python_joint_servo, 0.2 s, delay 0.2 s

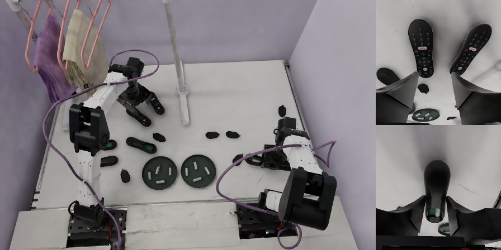R joints -17 71 37 -52 5 86, 189 -340 43, 6 -11 -99, -97 21 -8, 40. L joints -17 131 116 -65 -9 -65, 455 161 76, 22 9 -97, 74 -67 10, 65. Camera -166 -26 967, 50 -1 -86, -5 -100 -1
right.servo_j([-0.292, 1.242, 0.650, -0.901, 0.086, 1.501])
right.gripper.move(0.040)
left.servo_j([-0.297, 2.285, 2.030, -1.133, -0.160, -1.131])
left.gripper.move(0.065)

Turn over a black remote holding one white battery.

right.servo_j([-0.365, 1.380, 0.654, -0.858, 0.226, 1.506])
right.gripper.move(0.026)
left.servo_j([-0.294, 2.306, 2.042, -1.217, -0.193, -1.131])
left.gripper.move(0.066)
